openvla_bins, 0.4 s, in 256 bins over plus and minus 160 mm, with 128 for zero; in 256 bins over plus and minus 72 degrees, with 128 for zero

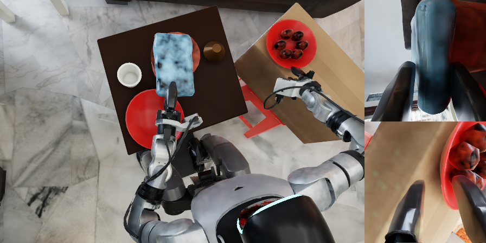R 356 -153 918, -12 -59 80, 9 -81 -58, 27. L -27 -87 751, 11 -96 25, -16 23 96, 30. Camera 1615, 13 -8 -99

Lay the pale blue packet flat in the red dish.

128 128 129 128 128 128 86 128 128 128 128 128 128 0
